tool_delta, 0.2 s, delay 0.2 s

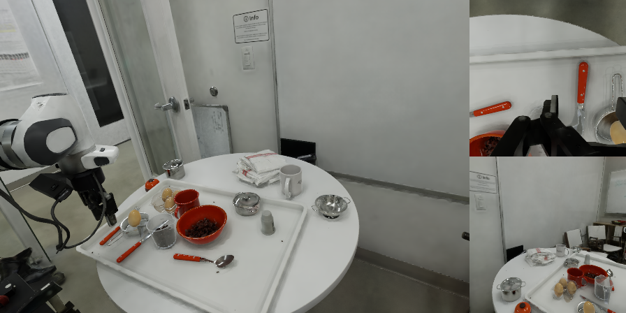R -410 412 559, 0 100 0, -84 0 54, 59. Camera 585, -6 43 90, 99 13 0

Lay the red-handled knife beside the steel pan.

done
